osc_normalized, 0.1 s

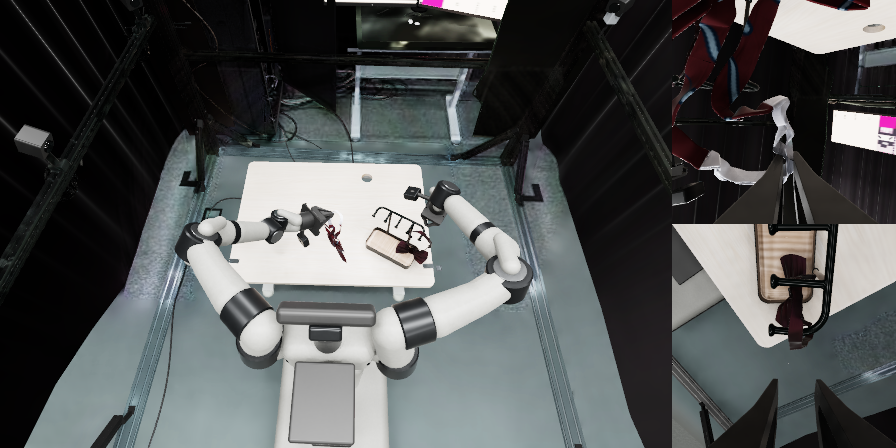R 429 -308 279, 4 7 -100, 86 -51 0, 22. L 466 18 251, 52 -74 -42, 78 62 -12, 6. Camera -199 -27 1287, 52 2 -85, 3 -100 0

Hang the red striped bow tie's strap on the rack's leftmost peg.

[0.000, 0.055, 0.004, 0.026, 0.030, -0.029, 0.11, -0.005, 0.007, -0.010, 0.004, 0.006, 0.001, 1.00]
